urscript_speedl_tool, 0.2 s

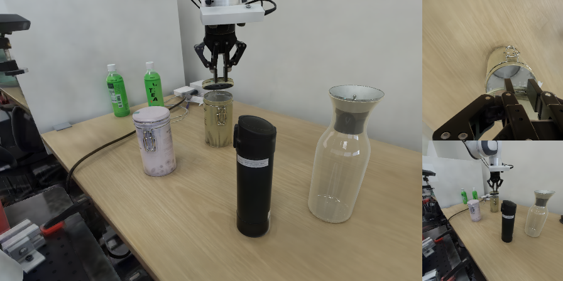R 16 170 692, -2 100 8, -99 -1 -17, 23. Camera 392, -3 46 89, 100 6 0

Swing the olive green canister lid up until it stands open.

speedl(in_tool([-0.021, 0.000, -0.025, 0.01, 0.27, -0.15]), a=5)
rq_move(254)
